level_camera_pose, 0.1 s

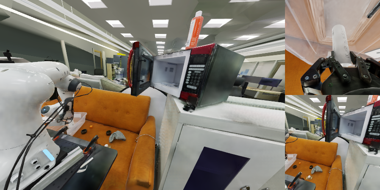R -828 674 807, -12 76 64, -98 0 -18, 48. Camera 811, 3 34 94, 100 -8 0
R293669452488576564402500482048

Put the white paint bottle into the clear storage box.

R291673452487577563402500479009
